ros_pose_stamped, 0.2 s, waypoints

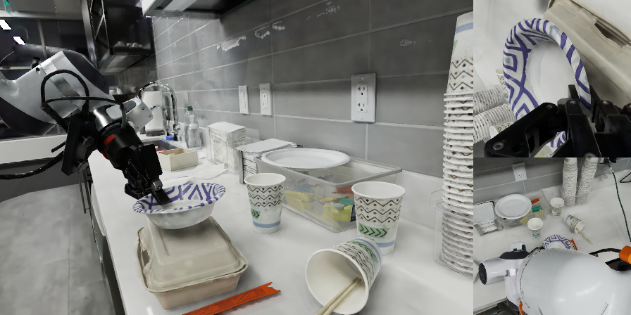R 390 -41 119, 10 -76 -64, -9 63 -77, 14. Camera 151 -544 307, 63 75 -21, 75 -66 -7
pose: {position: {x: 0.3895, y: -0.0407, z: 0.1189}, orientation: {x: -0.060, y: 0.903, z: -0.425, w: 0.027}}
gripper: {position: 0.0137}

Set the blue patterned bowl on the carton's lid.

pose: {position: {x: 0.3904, y: -0.0388, z: 0.1195}, orientation: {x: -0.064, y: 0.904, z: -0.422, w: 0.030}}
gripper: {position: 0.0139}
